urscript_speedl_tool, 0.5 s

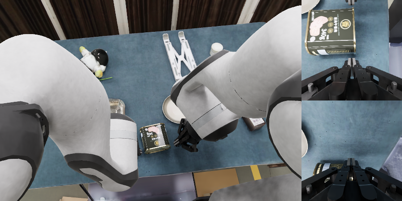R 95 779 261, -45 89 -10, 20 -1 -98, 1. L -55 796 231, 44 89 14, 20 5 -98, 1. Camera 824, -1 87 49, 100 1 0

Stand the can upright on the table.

speedl(in_tool([-0.001, 0.001, 0.001, 0.00, 0.00, 0.00]), a=5) # right
rq_move(255) # right
speedl(in_tool([0.000, 0.000, 0.000, 0.00, 0.00, 0.00]), a=5) # left
rq_move(254) # left
